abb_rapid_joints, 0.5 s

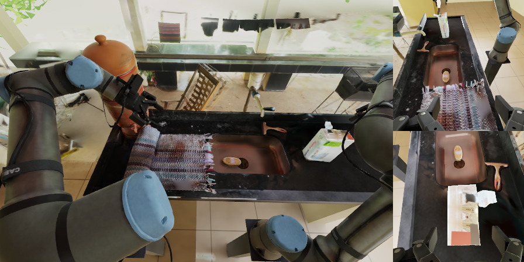R joints -131 -125 -50 -114 108 -130, 454 -769 275, -2 47 -88, 100 -6 -6, 88. L joints -61 -75 -98 -129 52 134, 365 171 400, -8 -75 -66, -100 9 2, 88. Camera -97 21 894, 63 0 -78, 2 -100 2
T_ROB_R: MoveAbsJ [-131.0,-125.2,-50.1,-114.4,108.0,-130.2], vmax, fine, tool0;
T_ROB_R: g_MoveTo 87.6;
T_ROB_L: MoveAbsJ [-61.3,-74.9,-97.6,-128.7,52.0,133.9], vmax, fine, tool0;
T_ROB_L: g_MoveTo 87.6;

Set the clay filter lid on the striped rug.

T_ROB_L: MoveAbsJ [-56.7,-78.3,-81.1,-125.3,50.5,108.2], vmax, fine, tool0;
